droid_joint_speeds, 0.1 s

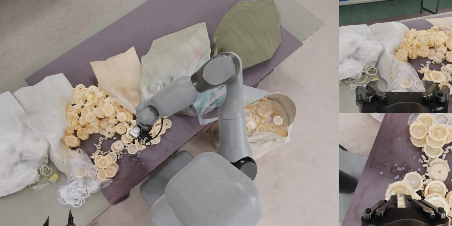R joints -117 -65 72 112 70 -20 -33, 347 9 109, -10 33 -94, 96 30 0, 12. L joints 136 -51 -111 -123 -56 31 47, 303 449 243, 78 -30 -56, -37 -93 -2, 88. Camera 121 6 1201, 23 -19 -95, -64 -77 0

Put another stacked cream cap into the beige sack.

[0.33, 0.05, -0.44, 0.11, -0.22, 0.34, -0.23, 1.00, 0.00, 0.00, 0.00, 0.00, 0.00, 0.00, 0.00, 0.00]
